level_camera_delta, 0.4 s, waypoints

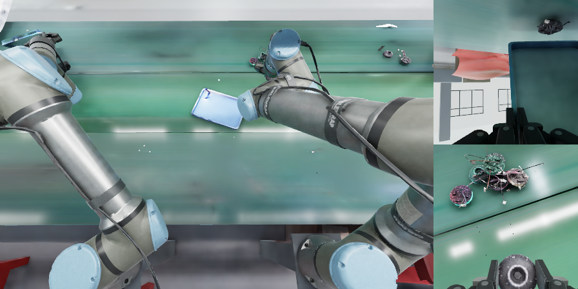R 221 651 589, 17 87 47, 94 0 -33, 40. L -708 600 749, -47 28 84, -87 0 -49, 6. Camera 749, 0 92 40, 100 0 0

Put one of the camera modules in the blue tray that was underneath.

R396513443500498500460 L498488504500500500494
